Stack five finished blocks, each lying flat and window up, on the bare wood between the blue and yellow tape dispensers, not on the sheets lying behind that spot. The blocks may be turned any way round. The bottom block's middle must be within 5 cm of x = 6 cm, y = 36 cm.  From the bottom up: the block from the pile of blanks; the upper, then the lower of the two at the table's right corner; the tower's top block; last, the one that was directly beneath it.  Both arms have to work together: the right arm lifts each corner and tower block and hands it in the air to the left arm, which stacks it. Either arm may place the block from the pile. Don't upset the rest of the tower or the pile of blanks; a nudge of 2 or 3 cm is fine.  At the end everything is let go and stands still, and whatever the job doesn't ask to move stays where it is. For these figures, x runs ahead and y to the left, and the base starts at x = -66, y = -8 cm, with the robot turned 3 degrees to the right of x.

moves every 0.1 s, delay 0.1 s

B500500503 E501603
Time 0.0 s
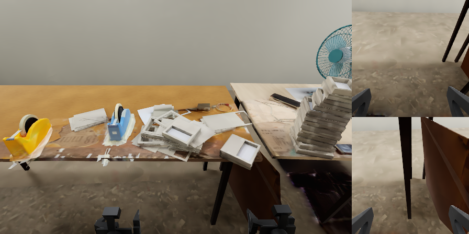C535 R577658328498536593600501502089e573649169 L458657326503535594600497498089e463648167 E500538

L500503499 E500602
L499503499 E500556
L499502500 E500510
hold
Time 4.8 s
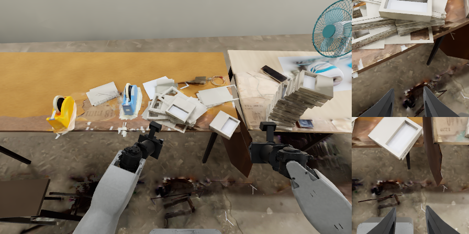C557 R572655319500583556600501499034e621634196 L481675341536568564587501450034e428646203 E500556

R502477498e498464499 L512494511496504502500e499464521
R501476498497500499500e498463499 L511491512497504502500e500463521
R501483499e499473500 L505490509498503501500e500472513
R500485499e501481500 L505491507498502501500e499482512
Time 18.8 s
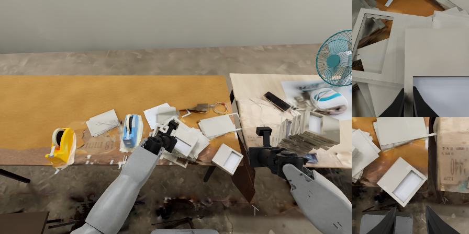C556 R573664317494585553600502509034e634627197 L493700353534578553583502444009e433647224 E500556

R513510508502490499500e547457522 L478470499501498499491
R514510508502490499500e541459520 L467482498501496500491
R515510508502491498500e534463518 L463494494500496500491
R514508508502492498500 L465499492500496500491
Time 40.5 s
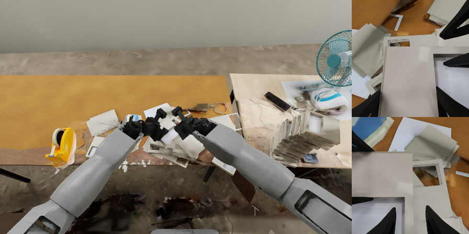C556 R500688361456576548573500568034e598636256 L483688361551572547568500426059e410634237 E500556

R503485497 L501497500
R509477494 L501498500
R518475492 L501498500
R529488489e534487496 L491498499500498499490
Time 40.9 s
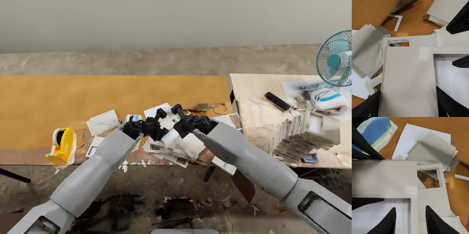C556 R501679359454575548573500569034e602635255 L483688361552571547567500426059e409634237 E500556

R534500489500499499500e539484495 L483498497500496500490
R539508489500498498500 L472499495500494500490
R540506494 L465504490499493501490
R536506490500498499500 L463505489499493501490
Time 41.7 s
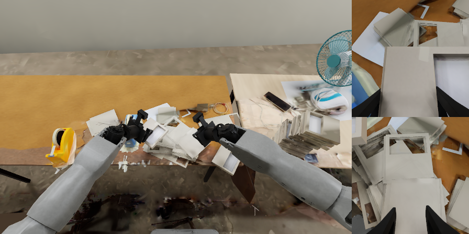C556 R524683350453576545570501572034e624627248 L461686359544570556579500438059e402632226 E500556

R535506490501499499500 L464503490499493500490
R535508487499498499500 L464502490500493501490
R535508487 L465502490500493501490
R536507489500499499500 L465502490499493500490
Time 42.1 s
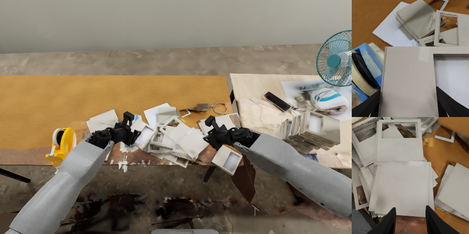C556 R536685346452575545568500573034e633622244 L446686356538570560585500447059e398631220 E500556

R535507488500498499500 L465503490499492500490
R535508487 L464502491499492501490
R536507489500498499500 L465502490499493501490
R535508487 L466502490499493501490
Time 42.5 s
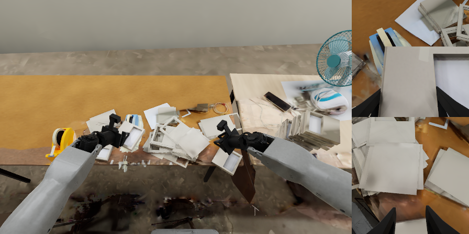C556 R548688342451575544566500575034e642616239 L432687354532570564590499456059e395629214 E500556

R536509488500499498500 L464501491500493501490
R536510487500498498500 L465502491500493500490
R535510487 L464503490499493500490
R536511488499499499500 L463503490499493501490
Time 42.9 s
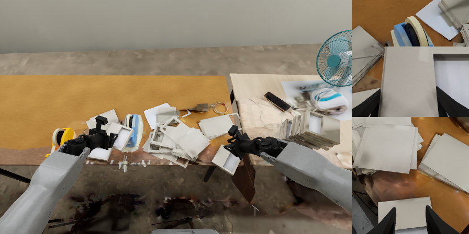C556 R560691338449575543564499577034e648610234 L418686351526570567594499465059e393627208 E500556

R535511487499498499500 L463504490499493501490
R535511488 L464508492499493501490e502499490
R535512487499498499500 L465511493499493500490e504501492
R535513487 L470518494500493500490
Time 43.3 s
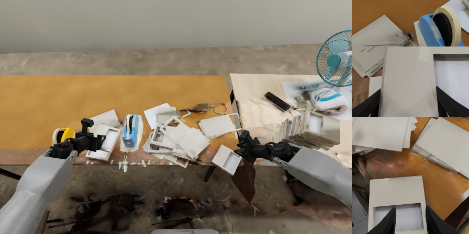C556 R573695334448575541562500579034e653605230 L401688349517570569597500476059e392626205 E500556

R533513488500499499500e507491487 L475523494499495500490
R522508491e504495490 L486517495499497500490
R513512494 L490515498
R507514498499499499500 L492515501500499500490
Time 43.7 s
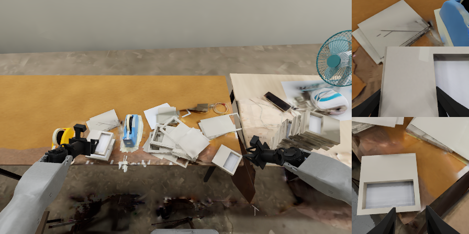C556 R582700330448575540561499579034e655603227 L394696346514571569598499481059e394628205 E500556

R506514501 L491515502
R502511500 L492512502
R498507502 L495510501
R496505504 L497508502500499501490
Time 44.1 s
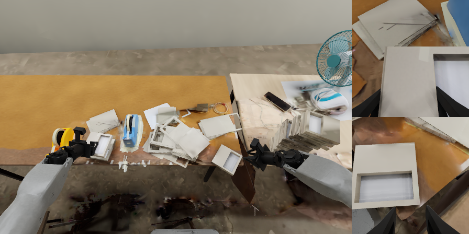C556 R584705330449576540561499580034e654605227 L391701346513571569598499482059e395628206 E500556

R495504504 L499506502
R494504503 L500506502
R495504502 L499507501
R496504503 L498507501
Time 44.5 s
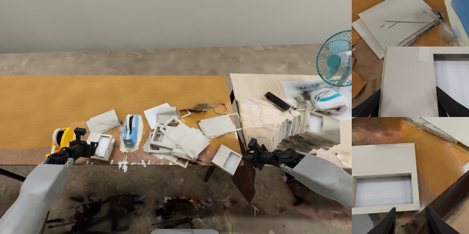C556 R583707332449576540561499579034e652607228 L390704347513571570599499483059e396629207 E500556

R496503503 L498505501
R497500502 L499502501
R498499500
L501498501
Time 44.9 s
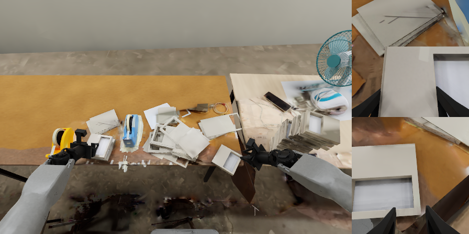C556 R582709332449576540561499579034e651609229 L390707347512571569599499483059e396630208 E500556

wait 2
R499500502500498500500 L501501500
R498502504 L500503501
R498501506 L500503500
R495501505500499501500 L500502500
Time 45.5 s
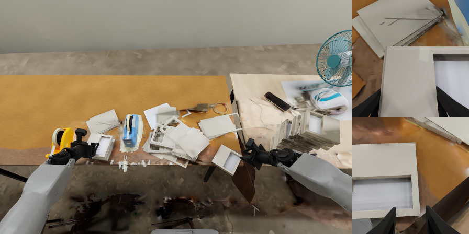C556 R582710333448576539559499580034e650609230 L390707348512570570599500483059e397630209 E500556

R496503504 L500504499
R497503504500499500500 L500503500
R496502504 L500502500
R496502504500498500500 L500503500
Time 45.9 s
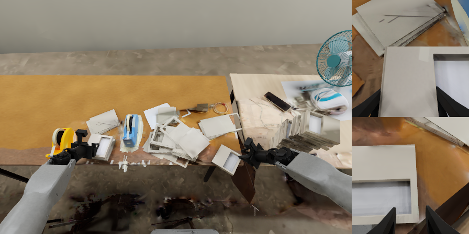C556 R581711334448576538558499581034e649611231 L389708348512571570599500483059e397630209 E500556

R497502504 L500502500
R497502505 L500503500
R496503504500499501500 L500504500
R496502503 L500503500
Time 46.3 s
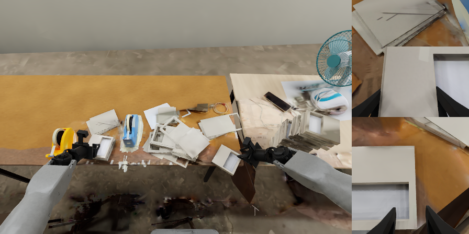C556 R579713336446576537556500583034e647612233 L390710348512571570599500483059e398631210 E500556

R496503503 L500502500
R496503503 L500503499
R496503503 L500503499
R495503502500499500500 L500502500
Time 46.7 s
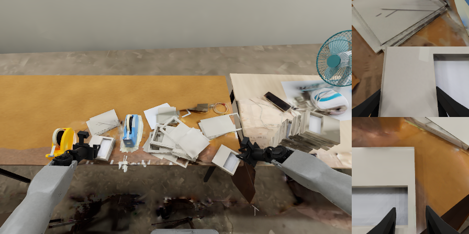C556 R578715337446576537556500583034e645614234 L390712347512571569599500483059e398631210 E500556

R496503503 L500503500
R497502503
R496503503 L500501500
R496504502 L500502500
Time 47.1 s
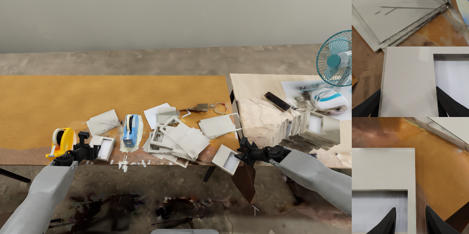C556 R577716338446576537556499583034e643615235 L390713348512571569599500483059e399631211 E500556

R496503501
R496503501 L500502500
R496504502 L500503499
R497502502
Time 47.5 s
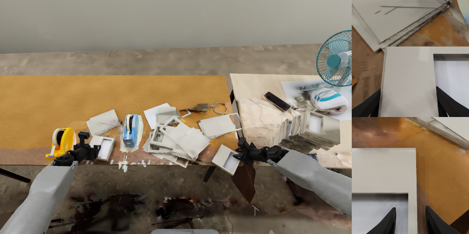C556 R576718339446576536556500583035e642616236 L390714348512571570599500483059e399632211 E500556

R498500501 L500502499
L500504499
L500504499
L499506498
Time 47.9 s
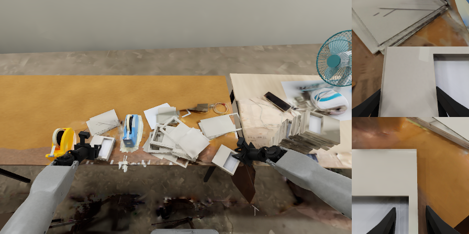C556 R575719339446576536555500583035e641617237 L390714349513570570598499482059e399632212 E500556

L499507497
R500500500 L500500500500500500490
R500500500 L500500500
hold
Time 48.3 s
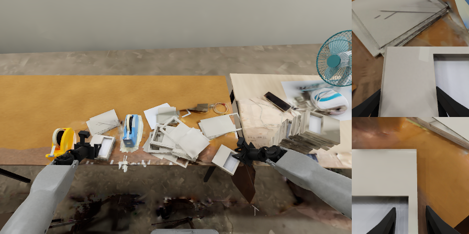C556 R575719339446576536555500583035e641617237 L390714350513569571598499482059e400632213 E500556

hold
L500501498
L500501498
R500499500500500500464 L501501498500500500527
R500499500500500500464 L501501498500500500527
R501499500500500500480 L500501498499500500523
R501499499500500500490 L499499499499500500505
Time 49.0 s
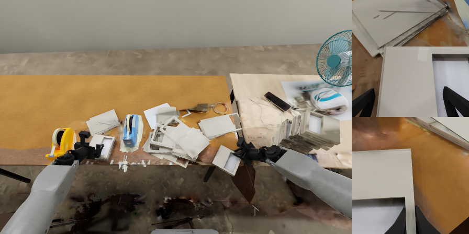C556 R575719339445575536555500583010e641617237 L390714350514569571598499482082e400632213 E500556

R500499499500500500490 L498498500
R500498500500500500490 L499498500
L499498500
R500491500 L499492498
R500484499 L499485495
R499474500 L501474493
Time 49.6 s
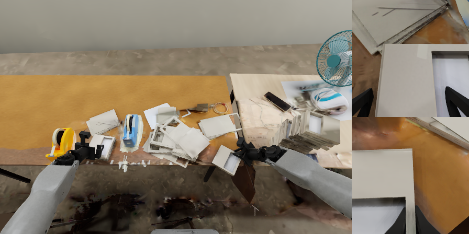C556 R575718339446576536555500583010e642616236 L391712349514569571598499482084e399631211 E500556

R502468502 L502469489500501501500
R504464504 L512471490500504500500
R503464503 L520475491500506500500
R501464503 L526478494500507500500
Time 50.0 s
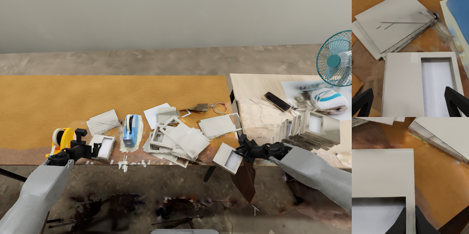C556 R575708338446576536555500583009e646612235 L392702346515569571598500480084e395629206 E500556

R500465503 L529479496500507500500
R493467505 L530481497499507500500
R488469507501502500491 L532482498499507500500
R479476511e494505502 L532482499500507500500
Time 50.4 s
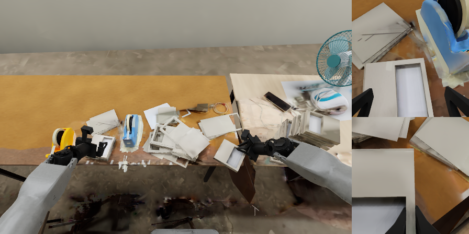C556 R574697339448577536557500583009e649609235 L406694345522570568595499470084e393627203 E500556

R471482512501502502491e488512504 L532483500500507500500
R466490511501502502491 L532485500500508500500
R462494505500501502491 L532486502500508500500
R465493507500502502491 L532487503500507500500e504502506
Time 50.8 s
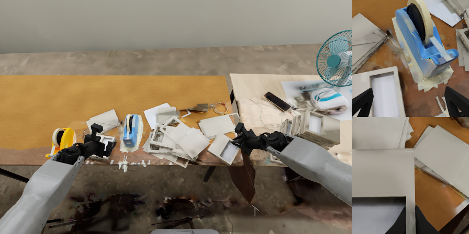C556 R564694342449577538559499581009e646612236 L419690344529571565592499460084e392626204 E500556

R467490511 L533484506501507500500e505503507
R467488514501502502491 L535486506501507500500
R467488514501503501491 L536487504500507500500
R467490512501503501491 L535486505500506500500
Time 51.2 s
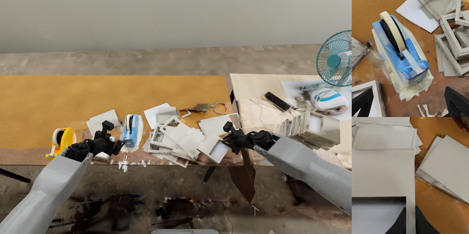C556 R554694345450577540562499579009e640617239 L430687345534571562588500452084e393627206 E500556

R466489512501502502491 L534485506501507499500
R467489513501502502491 L535485506501507499500
R468489513501502502491 L533486505500507500500
R468490512501502502491e476514508 L534485506500507500500
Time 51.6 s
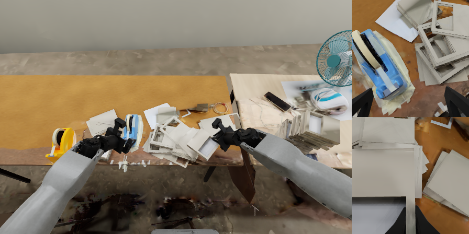C556 R543692349452577542564499576009e632623243 L443683346540571558583499444084e394628210 E500556

R467490512501502502490e475514508 L534485507501507500500
R467490512501503501491 L534484507501506500500
R467492509500502502491 L534485505501506499500
R467490511500502502490 L535485505501507499500
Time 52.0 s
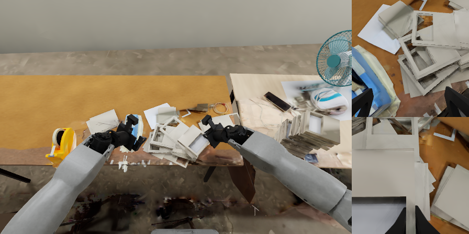C556 R530692353453577544567499574009e622629246 L458679348545571554577499436084e396629217 E500556

R468489512501503501491 L534486505500507500500
R467489512501503501491 L534486507500507500500
R467489511501502502490 L533485509501506499500
R478490509 L521489507501504499500
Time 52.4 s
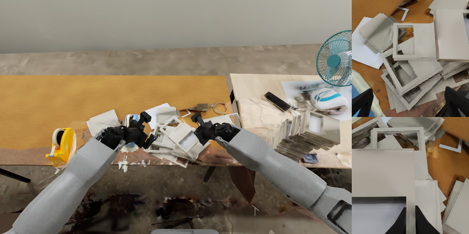C556 R519691356456577546570499571009e614632250 L472675349550571549570499429084e399631223 E500556

R482490508e491497511 L517495507e503498514
R485492508500501501491e492497512 L516500508500502500500e504498515
R486491510 L516500508
R486490509501502501491 L511496510501501500500
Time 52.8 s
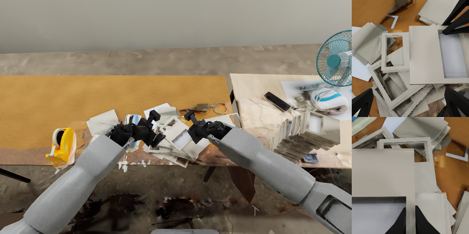C556 R514691358456577546571499570009e609633253 L479676350553571547568498426084e401631228 E500556

R485490506 L510498508
R487491505e495497508 L508501506
R490492505e498495509 L507502505
R493491508501501501491 L506501505e501497508
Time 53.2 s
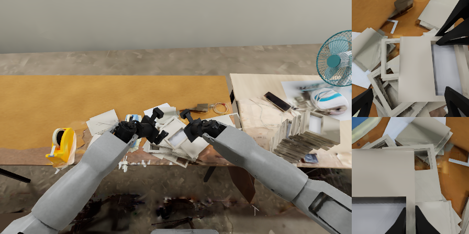C556 R509690359456577546572499570009e606634254 L482676353553571547567499426084e403632230 E500556

R493491508 L505500506e500496509
R490491505 L505499506
R491491504 L502498506
R494492504e501494507 L501497504
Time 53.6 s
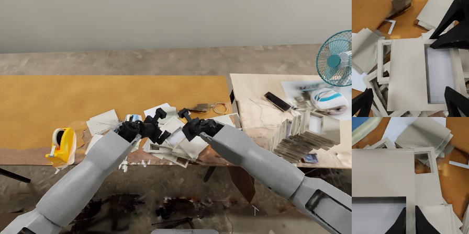C556 R507689360457577547572499569009e604633256 L483678354553571546567499426084e404632233 E500556

R497493504e503494506 L502496502
R500492504 L501497501
R502493504 L501497501
R502493504 L501497501
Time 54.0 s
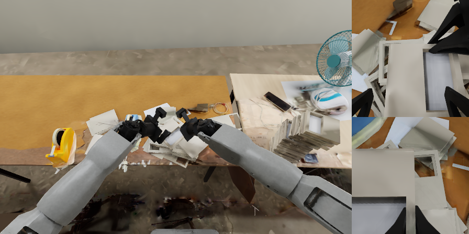C556 R505690360456577546572499569009e604633258 L484678355553571547567499426084e404632233 E500556

R501492504 L501498501
R501493504 L501498500
R500494503 L500498500
R499496501
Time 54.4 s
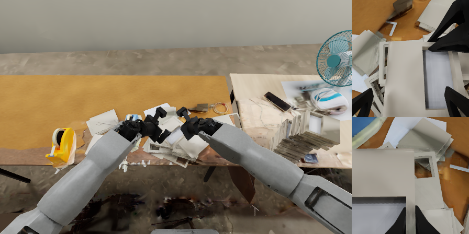C556 R506688361456577547573499569009e604633258 L484677355553571547567499426084e404632233 E500556

R499498499
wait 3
L501502503
L503506507
L506509510
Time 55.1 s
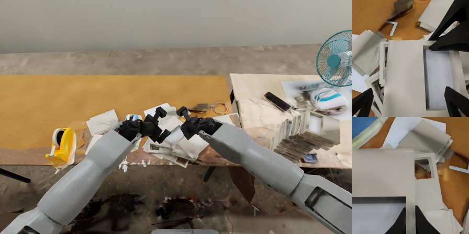C556 R506688361456576547573499569009e604633258 L484679356552571547568499426084e405633234 E500556

L508510511
L508510511
L507509509
L506506506
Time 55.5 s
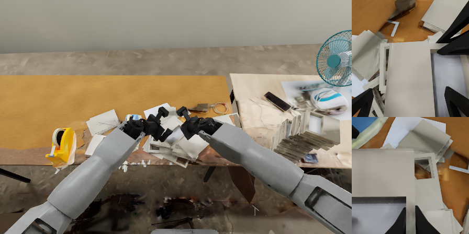C556 R506688361456576547573499569010e604633258 L486684360552571548568499426084e409634237 E500556

L505504504
L504504503
L504505503
L504503502
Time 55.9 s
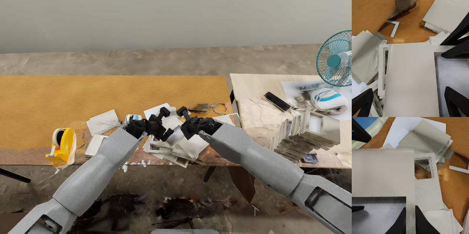C556 R506688361456576547573499569010e604633258 L487686361552571548568499427084e411635239 E500556

L505503502e500497505
L504503503e500497506
L501501503500500500460
L499498502500500500460
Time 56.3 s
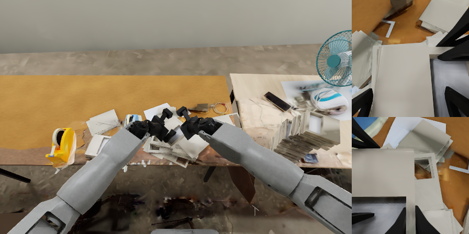C556 R506688361456576547573499569010e604633258 L490688361553571546567498426070e412635240 E500556

L499498502500500500460
L500498500500500500460
L500498500500500500460
L500498500500500500460
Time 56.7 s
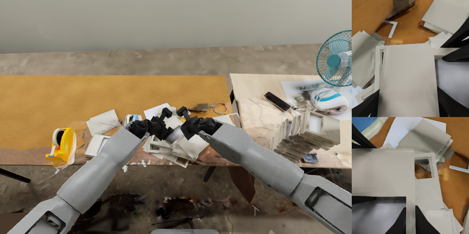C556 R506688361456576547573499569009e604633258 L489688362553571547567499426059e412635240 E500556

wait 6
R500499500500501500526
R500499500500501500526
R501498501500500500521
hold
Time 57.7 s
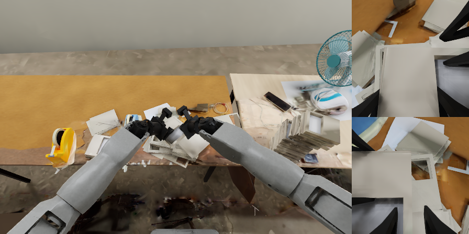C556 R506687362456576548573499568032e604633258 L489689362552571547568499426059e412635240 E500556

hold
L500498500
L501498500
R501492497 L501498500
R503485495 L500498500
R509475493501501500500
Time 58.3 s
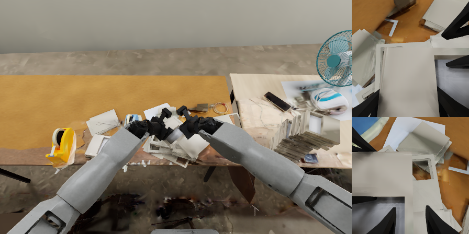C556 R505686361455576547573500569034e605632257 L489689362552571547568499426059e412635240 E500556

R518471494501503500500
R528477493501505500500e527490490 L493498498500499500490
R534484492502507499500e530490487 L486498497500497500490
R539488493502508499500 L477498497500496500490
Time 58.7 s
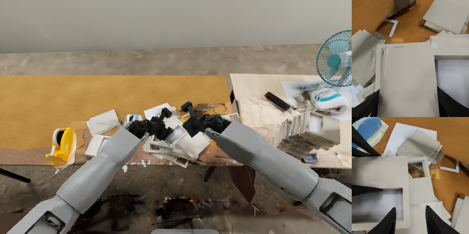C556 R512675358457575551576499565034e612631254 L488688362552571548568499427059e411634240 E500556

R538489492502508500500 L473501495500495500490
R536490491502508500500 L473501494500495501490
R535490490502508500500e527489482 L474500494500495500490
R535490491502508500500e528487484 L475499494499495500490
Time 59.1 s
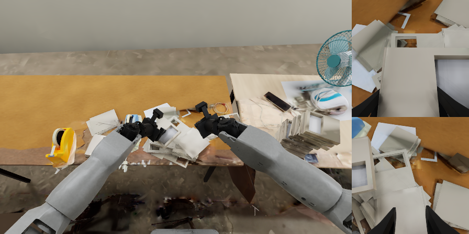C556 R527671355464573559584498554034e622629246 L477688361549571551573499432059e407633234 E500556

R538488493502508499500 L475498496500495500490
R539486495503509499500 L475499495500495500490
R535489491502508500500 L474500494500495500490
R534491489501507500540e524485482 L475500494499495500490
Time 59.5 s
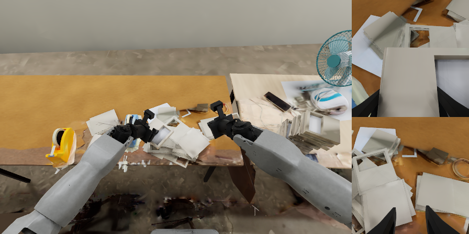C556 R539665354471570565589496545034e630626240 L469688360545571554577499436059e404633230 E500556

R535491489502508500540e525483483 L475499495500495501490
R539487493503508499536 L475499495500495501490
R538485494503508500517 L475499494500496500490
R536489491502508500507 L474499495500496500490
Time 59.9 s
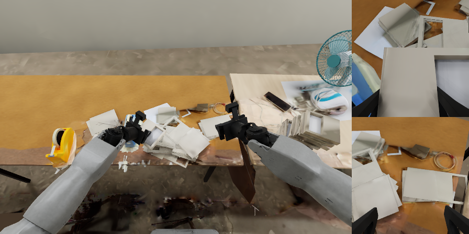C556 R553661351477568570594495535081e638621233 L459688358542571557581500441059e400631225 E500556

R535490490501508499500 L473499495500495500490
R535490490501508500500 L475498495500495500490
R535488492502508500500 L476499494500495500490
R536489491502508499500 L476500494500495500490
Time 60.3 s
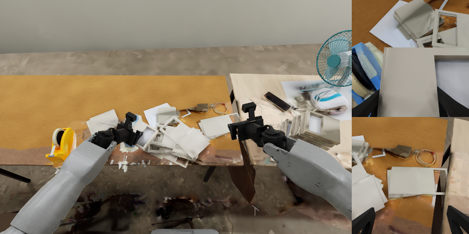C556 R566656348485566574597495524084e645616226 L449688356538571560585499447059e397630221 E500556

R535489490502508499500 L475499495500495500490
R535488491502508500500 L475499495500495500490
R535489491502508500500 L474498495500495500490
R536489491502508499500e512485480 L474499495500495501490
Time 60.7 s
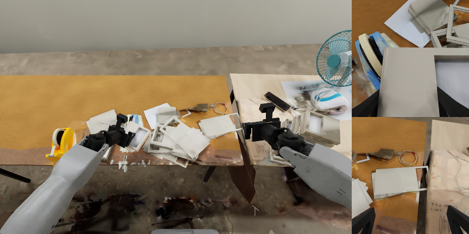C556 R581651345495562578599495510084e652609218 L438688354533571562589499454059e395628216 E500556

R535490490501508499500e511485479 L475499494500496501490
R534492488501508500500 L475498495500496500490
R533493487501508500500 L475498495500495500490
R537492489502508499500 L474499495500495500490
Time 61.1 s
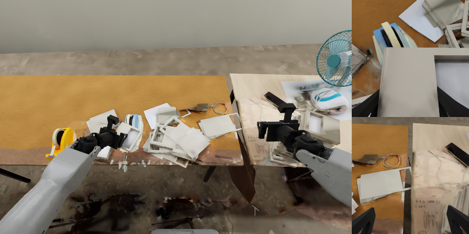C556 R593647342502560580600496500084e656604212 L430688353530571564591500458059e393627213 E500556

R535491490502508499500e510482482 L475500494500495500490
R535493488501508499500e508484480 L474500494499495500490
R533495487501508500500 L473500495499495500490
R532498485500508501500 L473499495500495501490
